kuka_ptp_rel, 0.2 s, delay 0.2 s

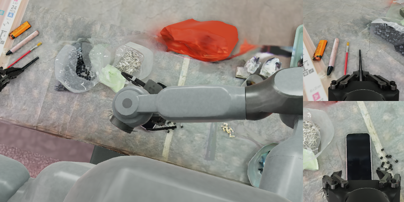R joints 5 78 -80 105 148 33 78, 281 50 57, 16 -5 -99, -30 -95 0, 88. L joints 34 -8 65 -68 -69 -35 25, 312 515 9, 61 -43 -67, -58 -82 0, 10. Camera 112 -6 1099, 19 5 -98, 26 -97 0

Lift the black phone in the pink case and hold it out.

R: PTP_REL {A1 -1.50, A2 -0.01, A3 -0.88, A4 -2.29, A5 -0.55, A6 -0.98, A7 -1.91}
R: GRIP(89.4)
L: PTP_REL {A1 -0.88, A2 2.72, A3 -0.50, A4 -3.13, A5 0.49, A6 1.70, A7 0.21}
L: GRIP(26.6)
